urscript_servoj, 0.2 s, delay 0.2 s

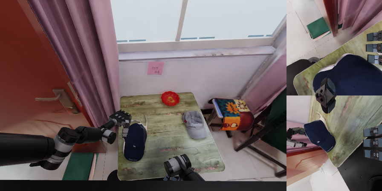R joints 98 -110 -65 -47 141 -66 -28, 277 -162 155, 70 67 -26, 61 -37 70, 110, tips -112 -42 143, -155 -167 133, -131 -189 133, -105 -208 125. L joints -113 -94 -159 7 -105 -29 10, 526 159 153, -48 21 -85, 86 28 -42, 114, tips -111 41 144, -162 176 128, -136 197 129, -109 216 121. Torso joints 68. Base. Camera 43 -2 1122, 66 1 -75, 1 -100 0
servoj([1.7113, -1.9247, -1.1379, -0.8177, 2.4595, -1.1549, -0.4818]) # right
rq_move(10) # right
set_thumb([-0.112, -0.042, 0.143]) # right
set_index([-0.155, -0.167, 0.133]) # right
set_middle([-0.131, -0.189, 0.133]) # right
set_ring([-0.105, -0.208, 0.125]) # right
servoj([-1.9658, -1.6337, -2.7829, 0.1163, -1.8370, -0.5030, 0.1696]) # left
rq_move(0) # left
set_thumb([-0.111, 0.041, 0.144]) # left
set_index([-0.162, 0.176, 0.128]) # left
set_middle([-0.136, 0.197, 0.129]) # left
set_ring([-0.109, 0.216, 0.121]) # left
set_torso([0.068])
set_base([0.000, 0.000, 0.0000])

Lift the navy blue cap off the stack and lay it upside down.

servoj([1.7302, -1.9017, -1.1371, -0.7477, 2.4623, -1.1177, -0.4564]) # right
rq_move(11) # right
set_thumb([-0.112, -0.042, 0.144]) # right
set_index([-0.155, -0.167, 0.134]) # right
set_middle([-0.131, -0.190, 0.133]) # right
set_ring([-0.104, -0.208, 0.126]) # right
servoj([-1.9676, -1.5858, -2.8107, -0.0238, -1.9443, -0.5422, 0.3474]) # left
set_thumb([-0.112, 0.041, 0.144]) # left
set_index([-0.163, 0.176, 0.128]) # left
set_middle([-0.135, 0.196, 0.130]) # left
set_ring([-0.109, 0.215, 0.122]) # left
set_torso([0.078])
set_base([0.000, 0.000, 0.0003])
